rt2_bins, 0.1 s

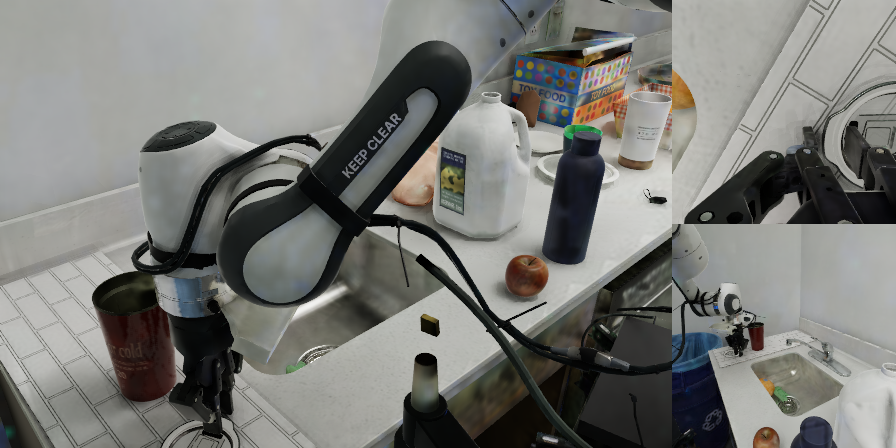R 526 366 20, -1 -1 -100, -31 95 0, 27. Camera 116 714 550, 50 -72 -47, -82 -57 0

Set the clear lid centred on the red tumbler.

0 128 128 128 128 128 128 175
